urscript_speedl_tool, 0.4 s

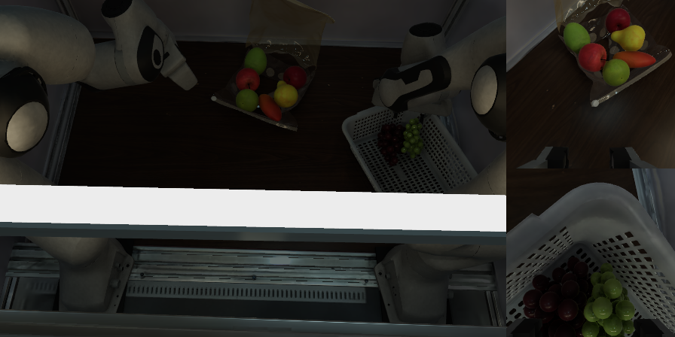R 445 1021 679, 16 97 -17, 92 -21 -32, 59. L -168 914 748, 31 93 21, 57 0 -82, 27. Camera 1150, 2 89 45, 100 -2 0

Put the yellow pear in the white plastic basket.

speedl(in_tool([-0.009, -0.047, -0.091, 0.02, 0.04, -0.07]), a=5) # right
rq_move(58) # right
speedl(in_tool([0.000, 0.000, 0.000, 0.00, 0.00, 0.00]), a=5) # left
rq_move(165) # left
